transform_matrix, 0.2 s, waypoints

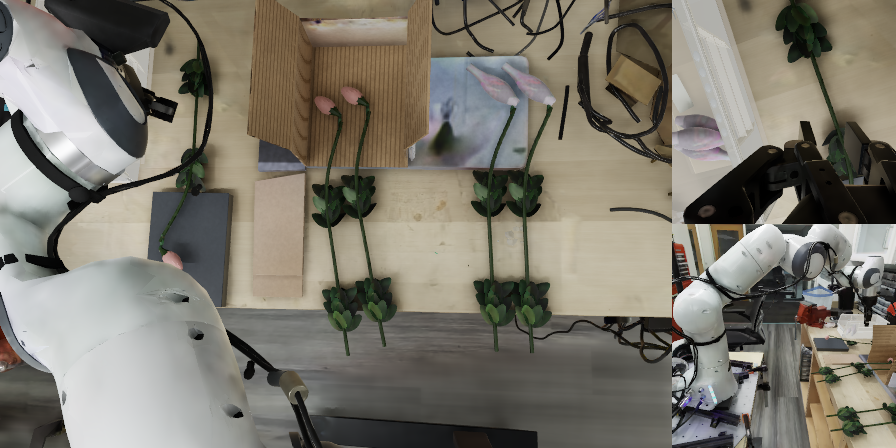R 724 368 147, 16 6 -98, -33 -94 -11, 29. Camera 469 -8 865, 12 15 -98, 2 -99 -15
matrix: 0.931 -0.326 0.164 0.724 -0.340 -0.938 0.062 0.368 0.134 -0.113 -0.985 0.147; gripper: 0.029

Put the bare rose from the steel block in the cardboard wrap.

matrix: 0.995 -0.039 0.093 0.715 -0.045 -0.997 0.067 0.353 0.091 -0.071 -0.993 0.118
